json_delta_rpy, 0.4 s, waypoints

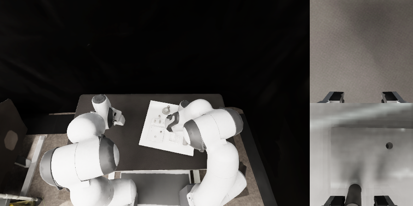R 451 -166 49, -2 -1 -100, -23 -97 1, 30. L 423 311 181, 0 0 -100, -24 -97 0, 39. Camera -81 49 1200, 54 -2 -84, -3 -100 1

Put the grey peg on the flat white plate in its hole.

{"right": {"position": {"x": 4.5, "y": 4.6, "z": -2.9}, "rotation": {"roll": 0.6, "pitch": -1.2, "yaw": -0.5}, "grip": 0.41}, "left": {"position": {"x": -0.2, "y": 0.0, "z": -0.1}, "grip": 0.51}}
